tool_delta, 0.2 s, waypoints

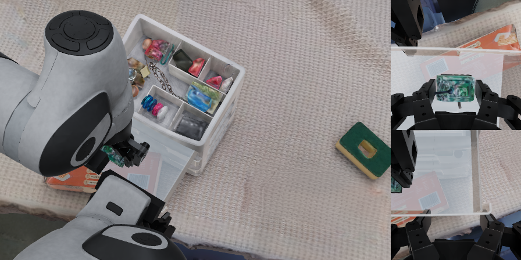R -84 711 102, 23 89 39, 86 0 -51, 65. L -140 701 199, -6 99 -11, -86 1 51, 52. Camera 854, 0 95 32, 100 0 0

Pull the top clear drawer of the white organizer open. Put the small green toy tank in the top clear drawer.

R500500500500500500485 L500500500500500500510
